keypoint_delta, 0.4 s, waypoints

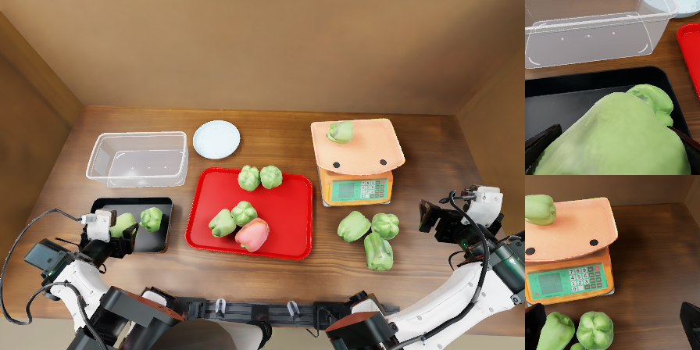R 425 563 221, 9 54 84, 99 0 -11, 95. L -401 712 224, 9 57 82, 99 2 -13, 75. Camera 845, 0 88 48, 100 0 0

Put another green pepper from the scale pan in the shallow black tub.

R500500500495500501504500500 L486554500501511487515513494
